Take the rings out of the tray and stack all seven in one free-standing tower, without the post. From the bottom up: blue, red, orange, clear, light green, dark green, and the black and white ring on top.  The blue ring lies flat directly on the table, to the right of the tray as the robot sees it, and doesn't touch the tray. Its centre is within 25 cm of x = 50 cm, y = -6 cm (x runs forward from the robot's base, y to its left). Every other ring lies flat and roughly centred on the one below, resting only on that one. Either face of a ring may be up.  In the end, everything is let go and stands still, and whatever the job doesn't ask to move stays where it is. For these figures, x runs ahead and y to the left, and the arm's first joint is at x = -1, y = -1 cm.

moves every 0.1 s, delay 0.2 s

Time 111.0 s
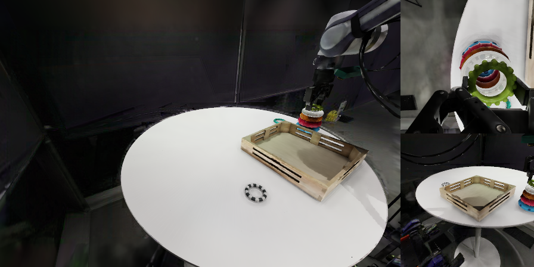C529 R626571419502600497410500457066e646463309

R501500504
R500499503
R500499502
hold
hold
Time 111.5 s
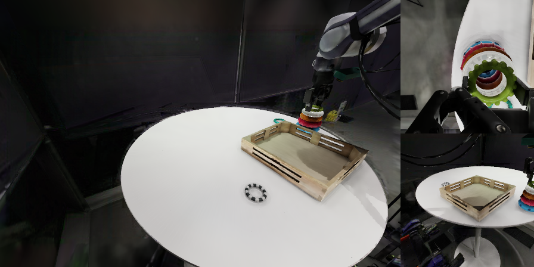C529 R627572420503600497410501456066e645464309

hold
hold
hold
R501500500500500499523
R501500500500500499523
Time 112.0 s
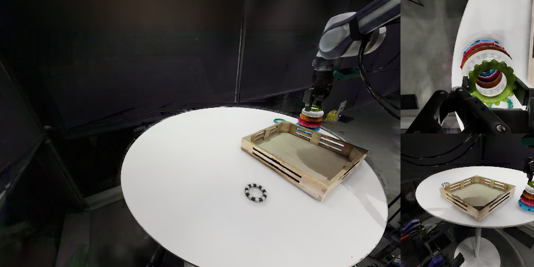C529 R626572420503600498410502457066e645464309

R501500500500500499523
R500500500500500500514
R500500500500500500505
hold
hold
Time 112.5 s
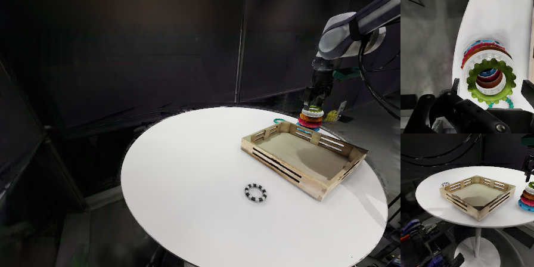C529 R626572420504600498410502457088e645464309

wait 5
R500490500
R499479500
R485470512
R471462522
R456479533499500501500
R445502544
R446536546
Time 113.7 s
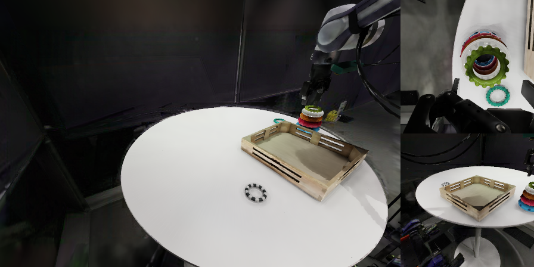C529 R622564424503600500410503457088e644465310

R451560546497500502500
R465571537497501502500
R477570530498501502500
R486553522499501503500
R491537517500501503500
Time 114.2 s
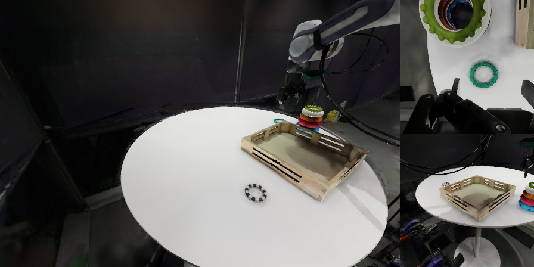C529 R606575435503600500410503456088e636479321

R493517512500501503500
R495504509500501503500
R496497507500501503500
R496496506500501503500
R496498504500501503500
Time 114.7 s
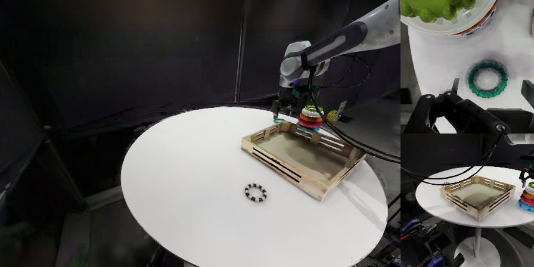C529 R603591439504600499410503456088e634490327

R497500502499501503500
R498502501
R499502500
hold
R499500498
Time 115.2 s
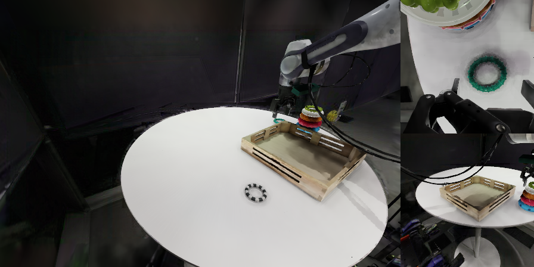C529 R603590441502600500410502457088e634491328

R499499497
R499498497
R500499498
hold
hold
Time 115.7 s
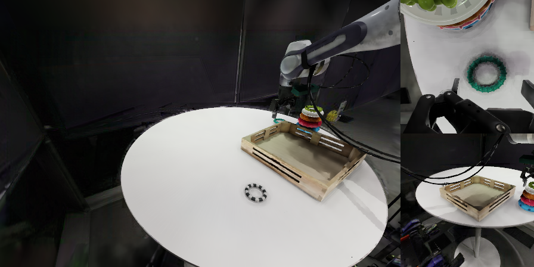C529 R602590441500600499410500457088e635492328

hold
R501504499
R501508500
R501511500
R502513500500499501500
R502513501
R502513503
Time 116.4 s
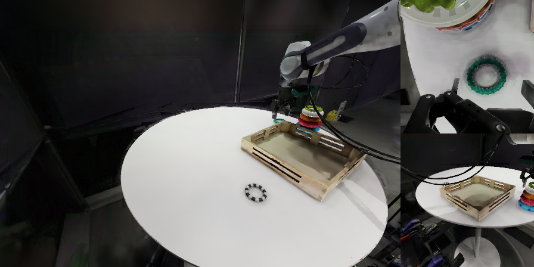C529 R602592440501600498410500457088e635492329

R501512504
R501510505502499502500
R500507506503499502500
R500504506503499502500
R500503506503498501500
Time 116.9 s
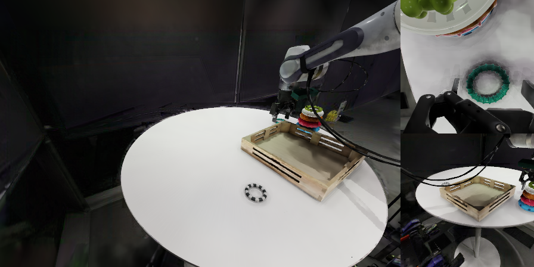C529 R603595439500600497409499458088e635494329

R499503505503498501500
R499503505503498501500
R500503503
R500503501
R501502499
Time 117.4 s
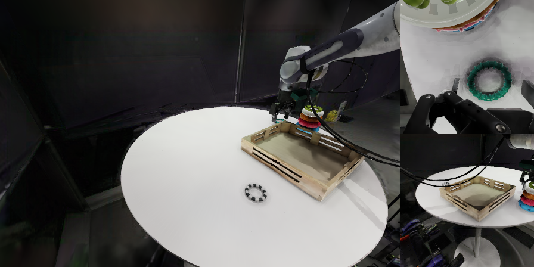C529 R603596441500600499410499457088e635494329

R501500498
R500499498
R500498498
R500498498
R501498498
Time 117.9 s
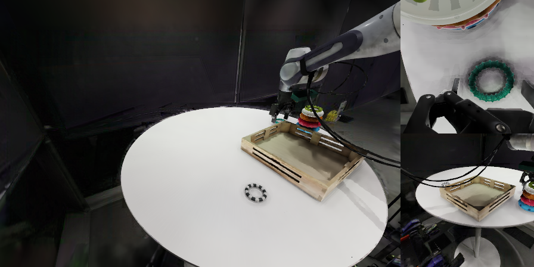C529 R603597441499600499410499456088e635494329

R501498498
R501498499
R501498499
R501498499500500500460
R501498499500500500460
R501499499500500500460
R500499499500500500460
R500500499500500500460
R500500500500500500460
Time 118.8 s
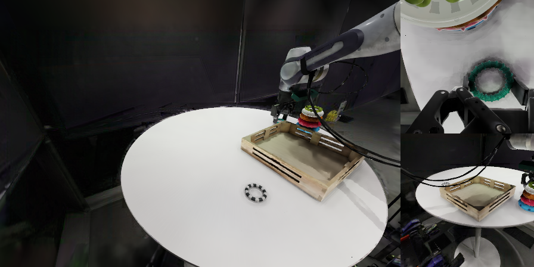C529 R603596441499600499410499456064e635494329

R500500500500500500460
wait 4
R500490501
R500480501
R500460500
R500444499
R502427494
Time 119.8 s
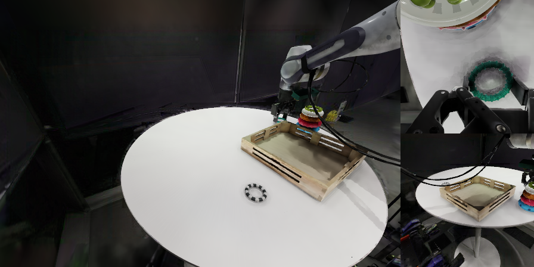C529 R603593441499600501410499456064e636492328

R505417492
R515417483
R525422475
R542451460
R554478446497500499490
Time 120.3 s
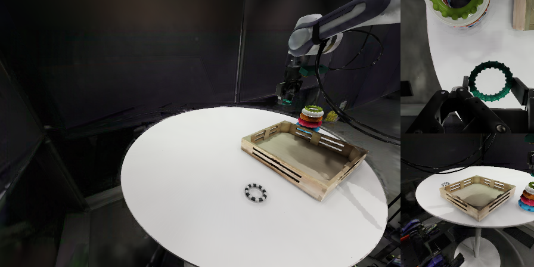C529 R604566440499600502410500456064e638481322

R555508441497500498490
R550526444
R535531457
R523529469
R512517483
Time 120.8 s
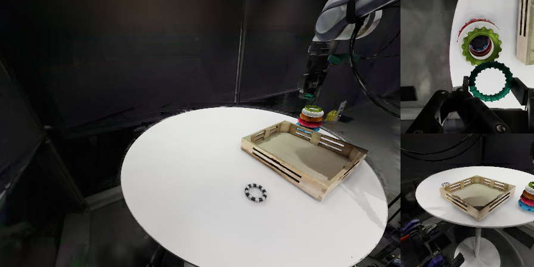C529 R621560426500600500410500456064e645465311

R506507493
R504499499
R503496502
R503496504
R503497503
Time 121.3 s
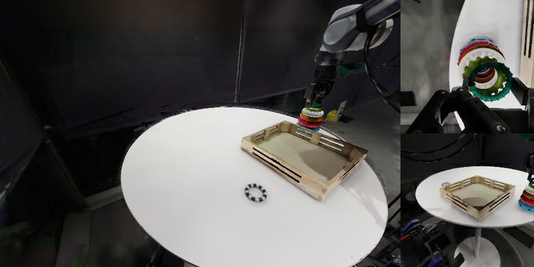C529 R625567419500600499410500456064e647462306

R502499503
R500501502
R498501501
R498501501
R498501501
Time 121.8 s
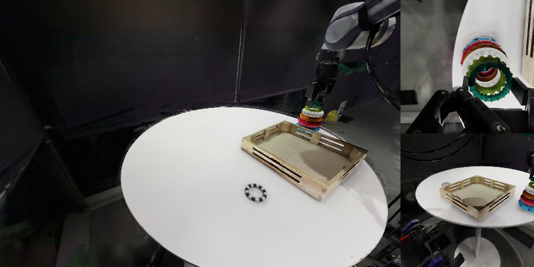C529 R626566420500600500410500456064e647461306

hold
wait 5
R500504502
R500507502
R500510502501501501490
R500510502
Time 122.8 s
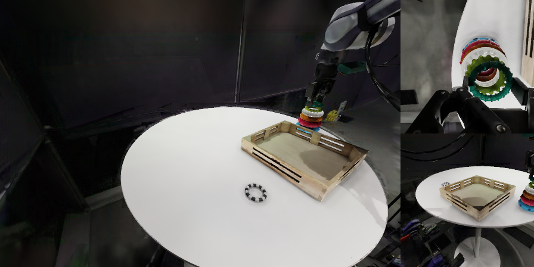C529 R626566420501600500410501456064e647461306

R501508500
R501505499
R500502499
hold
hold
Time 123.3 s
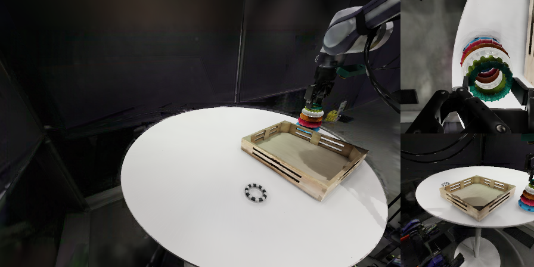C529 R626568420500600501410501456064e646462307

R500501499500500500521
R500501499500500500521
R500501499500500500521
R500501499500500500512
hold
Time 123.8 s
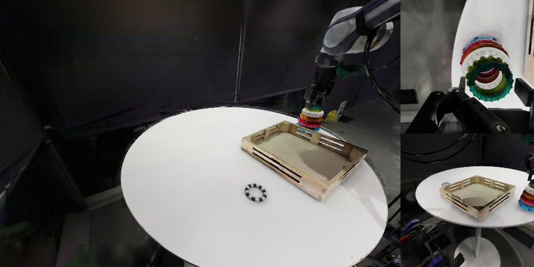C529 R626569420500600501410500456077e647462307

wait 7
R500487500
R500475500
R484467482
R467463464
R450472443
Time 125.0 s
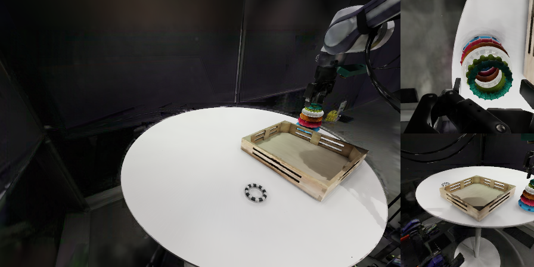C529 R626567420500600502410501456084e646461305

R441482428
R440494421497501498500
R443501420498501497500
R447506424499501497500
R449508428501501497500
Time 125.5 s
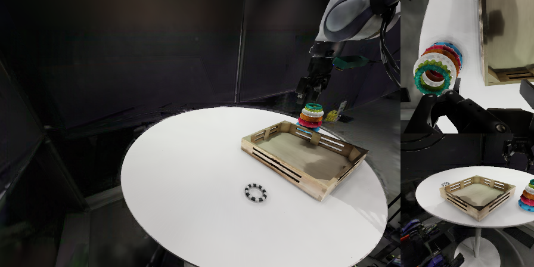C529 R604559402498600501410498456084e644454294

R450511431502501497500
R450512432502501497500
R450513434502501497500
R449514435502501497500
R449516437502501497500
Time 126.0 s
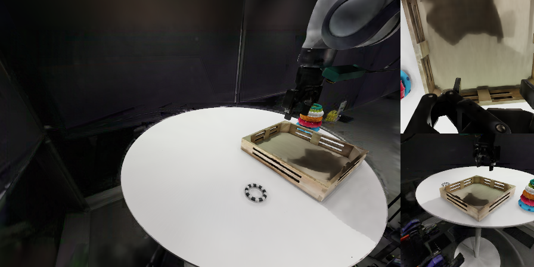C529 R583563378498600499410498456084e642450283

R448518439502501497500
R448520441502501498500
R447523442502501498500
R446529445502501498500
R445535447
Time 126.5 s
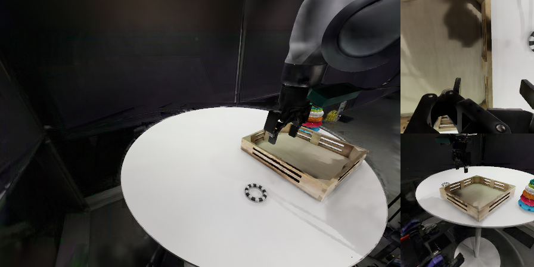C529 R558570349499600498410498456084e637449278

R450541454
R454545460
R467542476
R477537489
R486524501
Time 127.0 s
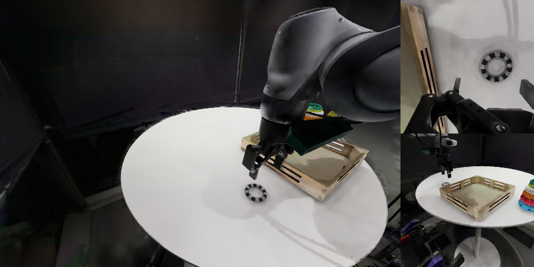C529 R540583327500600499410499456084e629452280

R490513507
R492504509
R493500510
R494500509
R495501508
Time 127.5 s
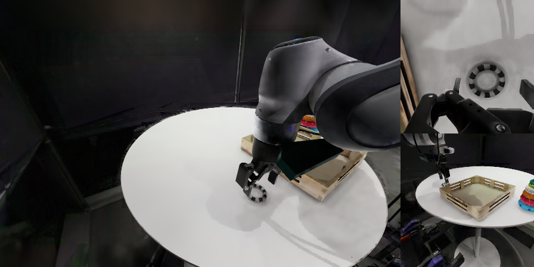C529 R537590324500600498410499456084e624455284

R496502506
R497502504
R499502501
hold
R502500499
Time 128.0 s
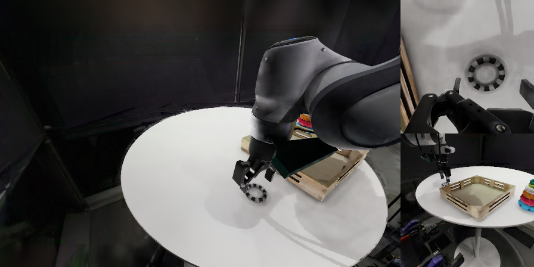C529 R535590326500600500410500456084e623456284

R502498499
R502498500
R502498500
R502499500
hold
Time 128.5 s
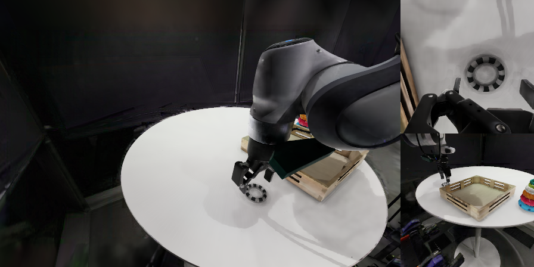C529 R535591326501600500410501456084e622456285

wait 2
R501504499
R502508500
R502511500
R502514499
R501515499
R499515499
R498515499
R497513499
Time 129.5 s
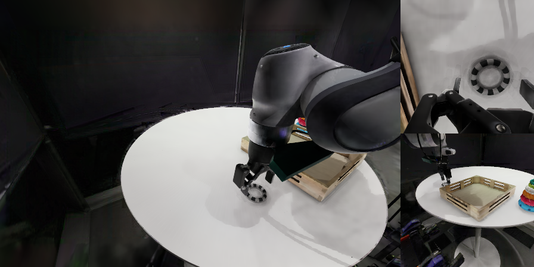C529 R537593326503600500410502456084e622457286

R496510500
R495507500
R495505500
R495504500
R495504500
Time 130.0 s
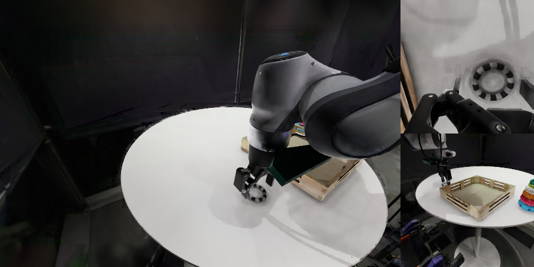C529 R537596326503600499410503456084e621458287

R497505499
R499504499
R500503499
hold
hold
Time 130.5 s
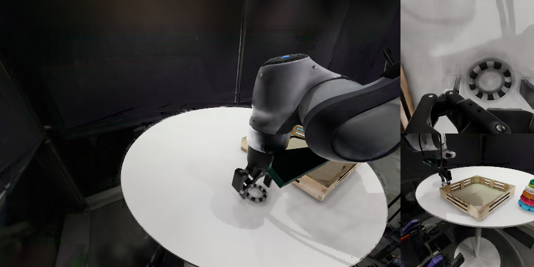C529 R536597326501600500410501456084e620458287

hold
hold
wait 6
R501499500500500500460
R501499500500500500460
R501499500500500500460
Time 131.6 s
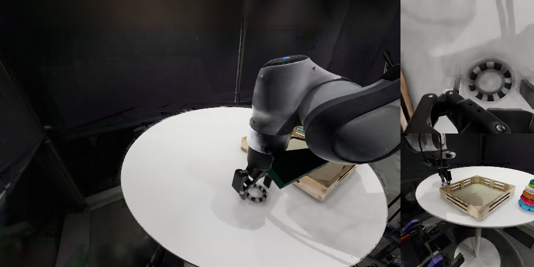C529 R536597326501600500410501456082e620458287

R501499500500500500460
R501499500500500500460
R501499500500500500460
R501499500500500500460
hold
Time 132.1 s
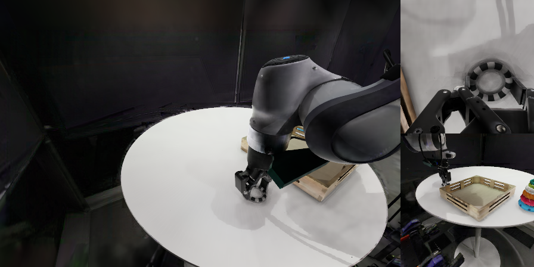C529 R536597326501600500410501456060e620458287

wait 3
R500490500
R500482500
R506465505
R513451509
R529444522
R541441533497499499490
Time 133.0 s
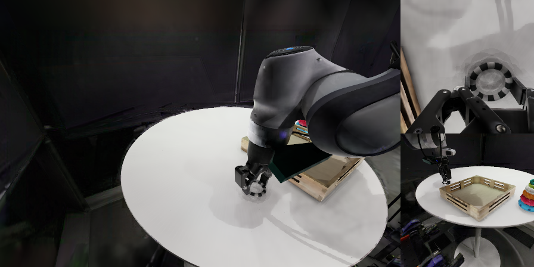C529 R536592328500600502410501457060e623456285

R552448542497499499490
R558457547497498499490
R560466548496498499490
R559472548496498499490
R558476549495498500490
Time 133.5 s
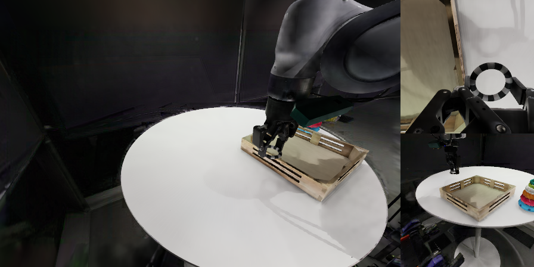C529 R551572345501600504409502459060e634450278

R556478550495497501490
R554480552495497501490
R552481554496497501490
R550483556496497501490
R549484558495497501490
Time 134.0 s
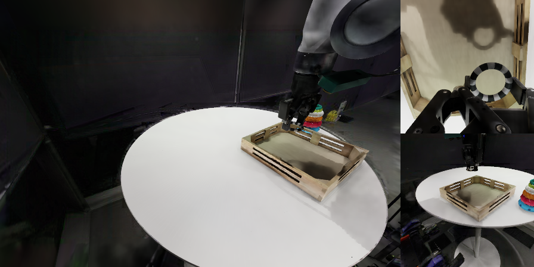C529 R576563366502600504409503459060e642448277

R549487560495497501490
R548491563495497502490
R547497565495497502490
R547501566495497502490
R546505568495497502490
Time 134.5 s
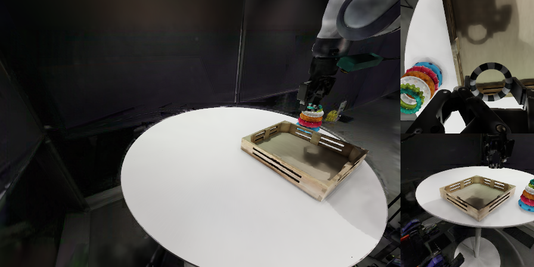C529 R599556388502600504409504459060e645449282

R546508569495497502490
R541513565495497503490
R536518560495497503490
R522523546495496503490
R510526534495496503490
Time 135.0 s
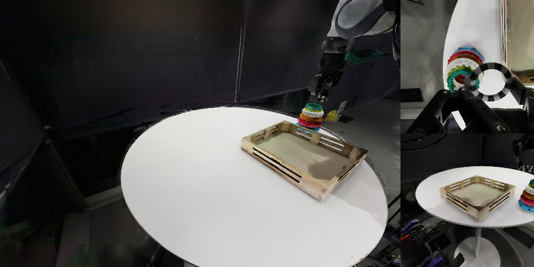C529 R622556410503600504409504460060e647453294

R499521522495496503490
R493514514496497503490
R491507510496497503490
R492504507497497503490
R492503506497497503490
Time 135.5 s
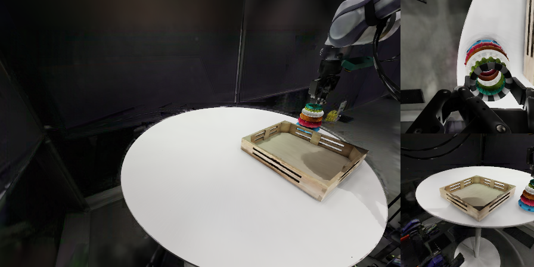C529 R628562419503600502409504459060e647459303

R492505505496497503490
R493505505497498503490
R495504506
R497502505
R499500502
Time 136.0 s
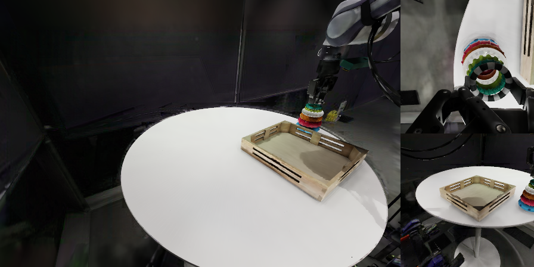C529 R626563419501600500410501457060e647460305

hold
R501497499
R501498498
R501499498
R500499497
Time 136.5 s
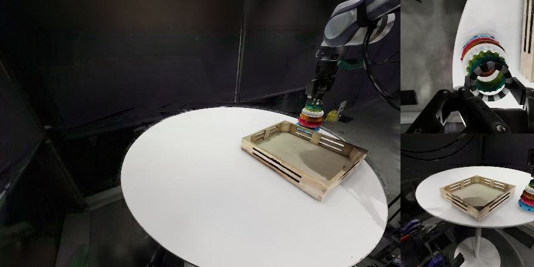C529 R626563421500600499410499457060e646462306

R500499497
R500499497
R501499497
R501499497
R501502497500500499490
R501505497499500498490
R501508497
R501510497499500497490
R501509498499500497490
R501508500
R501506501
